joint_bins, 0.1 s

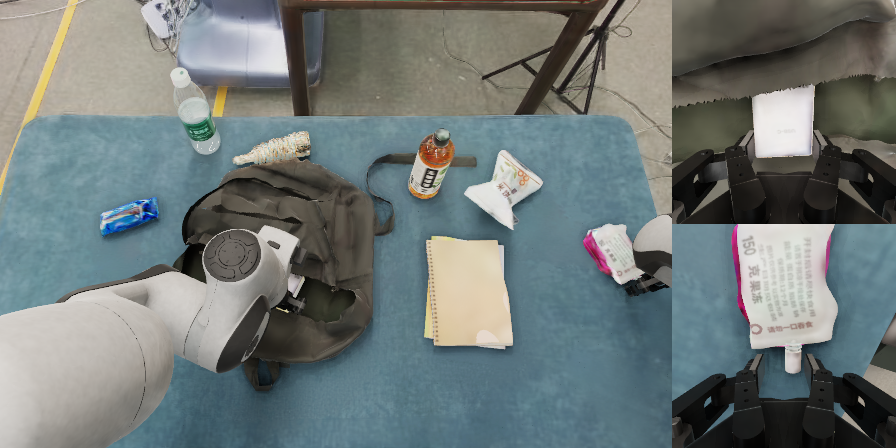R joints -40 33 0 -115 0 148 -104, 460 -640 28, -1 0 -100, 33 -94 0, 40. L joints -15 16 -6 -146 3 166 -45, 439 75 40, 7 -4 -100, -41 -91 1, 51. Camera 243 -37 876, 39 0 -92, -1 -100 0

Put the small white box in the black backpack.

128 128 128 128 128 128 128 119 128 129 129 129 128 129 128 35
